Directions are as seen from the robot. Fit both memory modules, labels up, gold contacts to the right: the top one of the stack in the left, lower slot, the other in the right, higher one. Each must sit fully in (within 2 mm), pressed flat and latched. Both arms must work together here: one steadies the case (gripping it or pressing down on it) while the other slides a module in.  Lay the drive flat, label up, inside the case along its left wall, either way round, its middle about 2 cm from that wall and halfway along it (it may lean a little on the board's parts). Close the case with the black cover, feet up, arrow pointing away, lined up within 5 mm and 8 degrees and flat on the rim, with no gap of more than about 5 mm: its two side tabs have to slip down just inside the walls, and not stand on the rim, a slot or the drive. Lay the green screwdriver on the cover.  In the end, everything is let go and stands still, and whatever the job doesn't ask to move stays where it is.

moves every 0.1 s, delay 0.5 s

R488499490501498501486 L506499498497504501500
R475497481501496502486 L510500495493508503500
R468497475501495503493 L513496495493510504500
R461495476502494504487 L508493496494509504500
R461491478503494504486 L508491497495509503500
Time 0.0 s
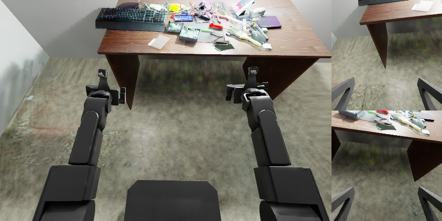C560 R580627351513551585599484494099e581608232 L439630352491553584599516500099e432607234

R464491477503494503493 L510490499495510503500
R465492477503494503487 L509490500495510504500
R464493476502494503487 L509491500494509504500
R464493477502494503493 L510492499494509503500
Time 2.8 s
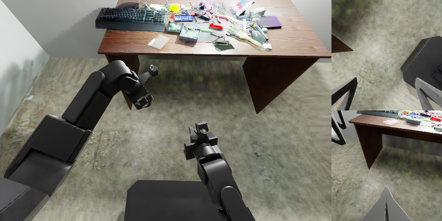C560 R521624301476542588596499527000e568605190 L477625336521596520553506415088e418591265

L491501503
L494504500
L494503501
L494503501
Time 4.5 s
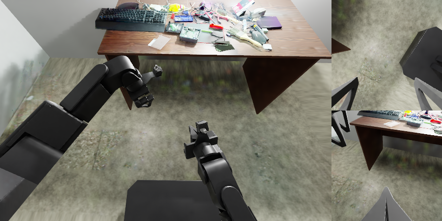C560 R521622302476541588596499527000e570605192 L478625335518597513546503411088e415584273

B520495500
B519495500
B519495500
B519495500
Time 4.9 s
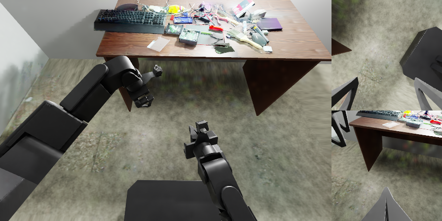C560 R519621304475541588596499528000e569604194 L476624337518597513547503412088e413583274

B519495500
B520495500
B520495500
B520495500
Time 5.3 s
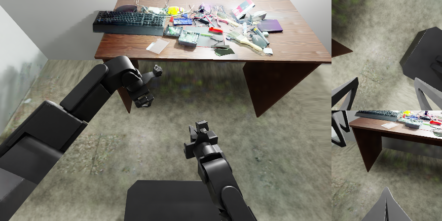C559 R522620304475541588596499528000e572603195 L479622337518597513547503412088e416582274

B520494500
B519494500
B519495500
B519495500
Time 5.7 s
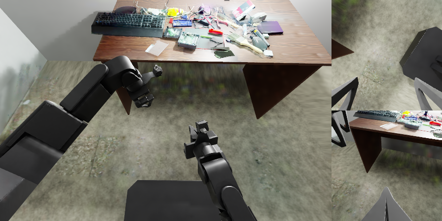C560 R519620303476541588596499526000e567603192 L477622336518597513546503411088e413582274

B519495500
B520495500
B520495500
B520495500
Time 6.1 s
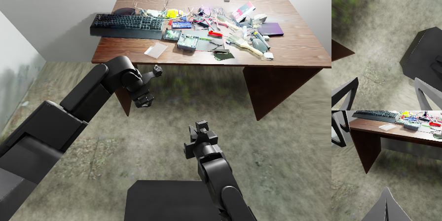C561 R521623302474541588596499528000e571605192 L478625334518597513548503412088e415585271

B520495500
B520495500
B519495500
B519495500
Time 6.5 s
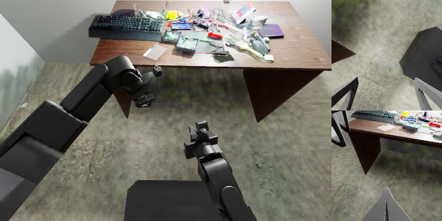C561 R521622303475541588596499528000e570605193 L478625336518597513547503412088e415584273

B519495500
B519495500
B520495500
B520495500
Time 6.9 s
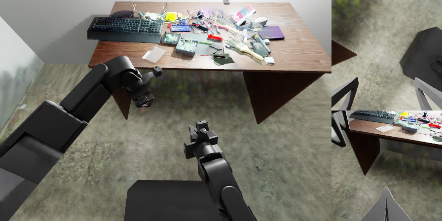C561 R519622301475541588596499527000e568605191 L476624334518597513547503412088e412584271

B520495500
B520495500
B520495500
B519495500
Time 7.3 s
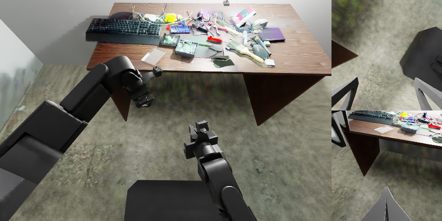C561 R520622303474541588596499529000e570605194 L476624336518597513548503412088e414584272

B519495500
B519495500
B519495500
B520495500
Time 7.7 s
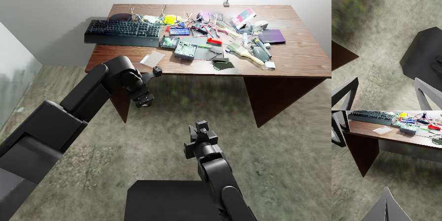C560 R523621305475541588596499527000e572603194 L480623337518597513547503412088e416582275

B520494500
B520494500
B520494500
B519495500
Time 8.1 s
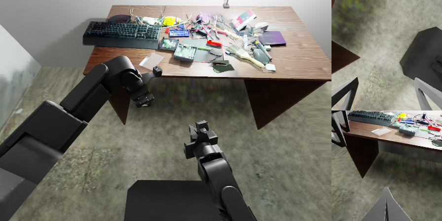C561 R523620299476541588596499527000e571603188 L481622332518597513546503411088e417582270

B519495500
B519495500
B519495500
B520495500
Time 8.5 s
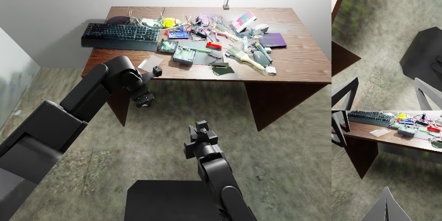C560 R520620305475541588596499527000e569602195 L477622338518597513547503412088e414582275

B520495500
B520495500
B520495500
B520495500
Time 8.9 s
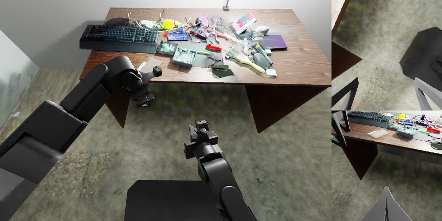C561 R519622302476541588596499527000e568605192 L477625335518597513546503411088e413584272

B519495500
B519495500
B519495500
B519495500
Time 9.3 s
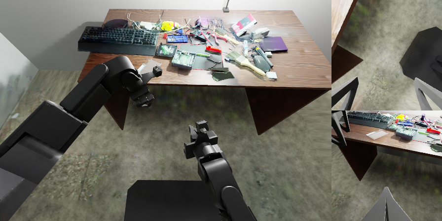C560 R516619297476541588596499526000e564602187 L474622330518597512546503411088e410581268

B520495500
B520495500
B520495500
B520495500
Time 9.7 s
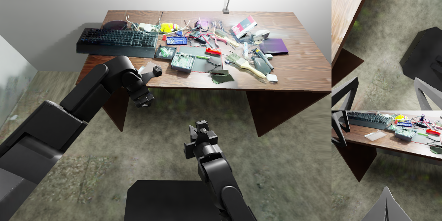C560 R520618303476541588596499527000e569600193 L478620336518597513546503412088e414580274

B520495500
B519495500
B519495500
B519495500
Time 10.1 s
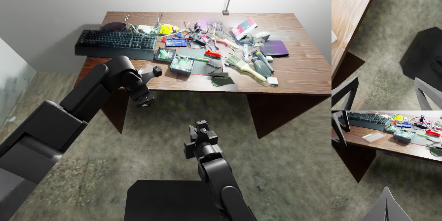C560 R520621303476541588596499527000e569604192 L477623335518597513546503411088e414583273

B519495500
B520495501
B520495500
B520495500
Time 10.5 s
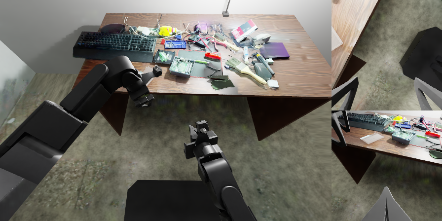C561 R521621303475541588596499528000e570604193 L478623335518597513547503412088e415583272

B520495500
B519495500
B519495500
B519495500
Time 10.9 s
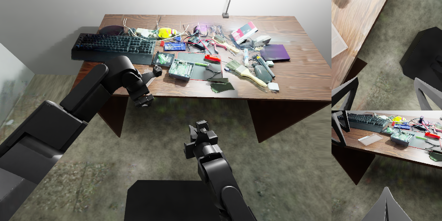C560 R519622303475541588596499528000e570604193 L476624335518597513548503412088e414583272

B519495500
B520494500
B520494500
B520495500
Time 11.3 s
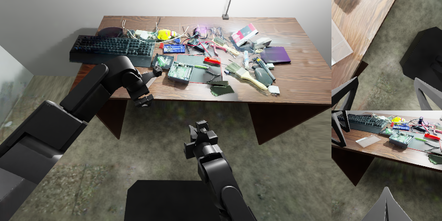C560 R518623304476541588596499527000e567606193 L476625337518597513546503411088e412585274

B520495500
B520495500
B519495500
B519495500
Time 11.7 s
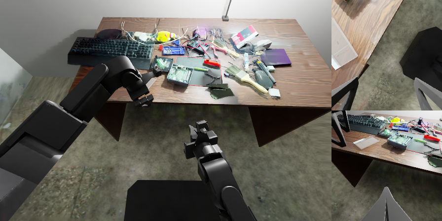C560 R522621303476541588596499527000e571604193 L479623336518597513546503411088e416583274

B519495500
B519495500
B520495500
B520495500
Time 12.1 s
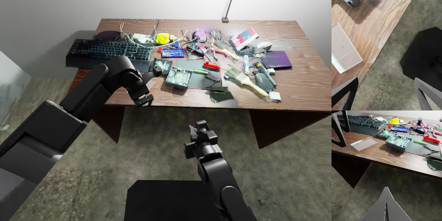C560 R518619301476541588596499527000e566602190 L475621334518597513546503411088e411581271

B520495500
B520495500
B519495500
B519495500
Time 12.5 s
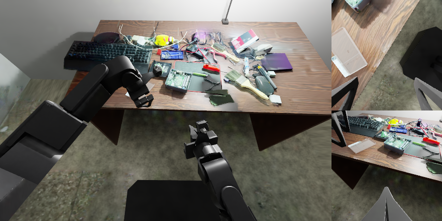C561 R522621302475541588596499528000e572604192 L479623335518597513547503412088e416583272

B519495500
B519495500
B520495500
B520495500
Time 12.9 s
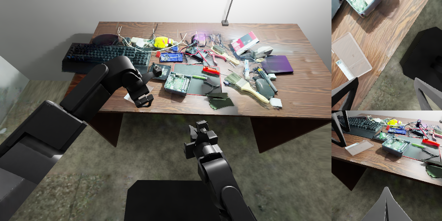C560 R519622301475541588596499528000e568605191 L476624333518597513547503412088e413584270

B520495500
B520494500
B520494500
B519495500
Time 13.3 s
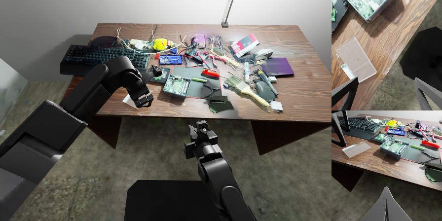C561 R517625302475541588596499528000e567608192 L474627335518597513547503412088e411587272

B519495500
B519495500
B519495500
B520495500
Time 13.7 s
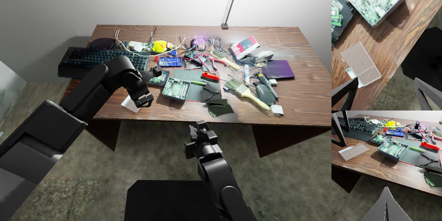C560 R519621304476541588596499527000e568604194 L477623337518597513547503412088e413583274

B520495500
B520495500
B520495500
B520495500
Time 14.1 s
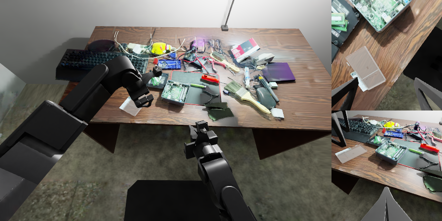C560 R519622304475541588596499527000e568604194 L476624337518597513547503412088e413583274

B519495500
B519495500
B519495500
B519495500
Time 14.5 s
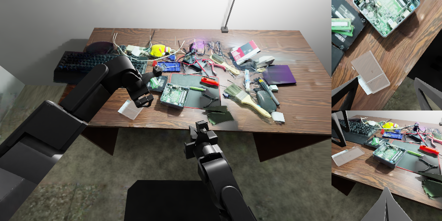C560 R527619303476541588596499527000e575602193 L484621336518597513546503411088e420581274

B520495500
B520495500
B520495500
B520495500
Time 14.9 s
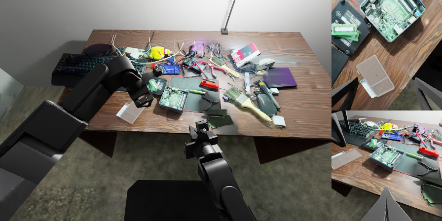C560 R519622304476541588596499527000e567604194 L476624338518597513546503411088e412583275

B519495500
B519494500
B519494500
B519495500
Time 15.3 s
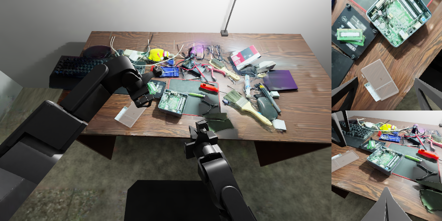C560 R518626300475541588596499527000e567609190 L475628333518597513547503412088e411588270

B520495500
B520495500
B520495500
B520495500
